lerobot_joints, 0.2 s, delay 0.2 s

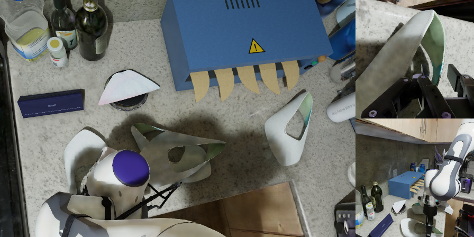R joints 0 13 32 -152 39 162 -28, 334 251 57, -13 29 -95, -34 89 32, 33. Camera 301 203 953, 27 -23 -94, -6 -97 22
{"j1.pos": 0.0, "j2.pos": 13.4, "j3.pos": 32.0, "j4.pos": -152.0, "j5.pos": 38.6, "j6.pos": 162.3, "j7.pos": -28.0, "grip.pos": 37}

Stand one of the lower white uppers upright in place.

{"j1.pos": -4.2, "j2.pos": 0.3, "j3.pos": 30.6, "j4.pos": -153.7, "j5.pos": 36.0, "j6.pos": 150.4, "j7.pos": -27.0, "grip.pos": 36}
